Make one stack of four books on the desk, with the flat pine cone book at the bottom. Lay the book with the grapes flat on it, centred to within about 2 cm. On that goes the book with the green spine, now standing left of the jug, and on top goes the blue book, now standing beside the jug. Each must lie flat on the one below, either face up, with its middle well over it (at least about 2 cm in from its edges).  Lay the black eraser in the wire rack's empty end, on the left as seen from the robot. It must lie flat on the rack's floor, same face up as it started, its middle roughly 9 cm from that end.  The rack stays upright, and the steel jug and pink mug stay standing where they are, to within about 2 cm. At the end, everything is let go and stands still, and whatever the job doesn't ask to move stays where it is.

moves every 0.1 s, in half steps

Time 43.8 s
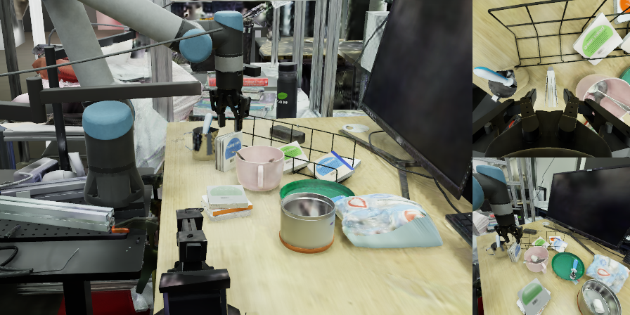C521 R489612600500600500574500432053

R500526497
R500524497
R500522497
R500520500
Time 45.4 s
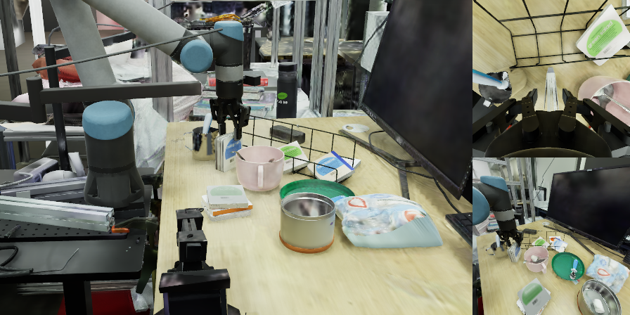C521 R489618600500600500574500432048

R499514498
R500512497
R500510497500500500460
R500506497500500500460
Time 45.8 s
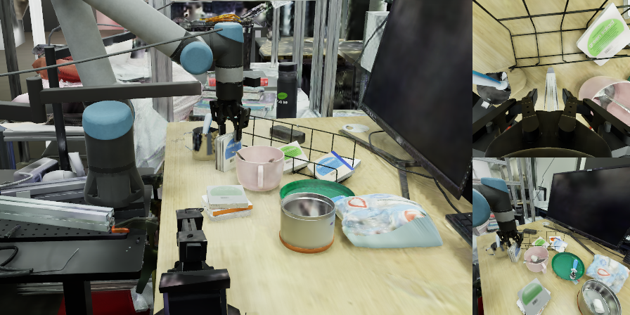C521 R489619600500600500574500432048

R500506497500500500460
R500504497
R500504500500500500462
R500504500500500500476
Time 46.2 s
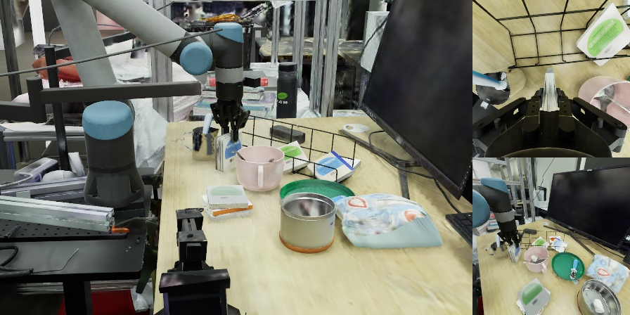C521 R489619599500600500574500433024

R500504500500500500476
R499504498500500500476
hold
hold
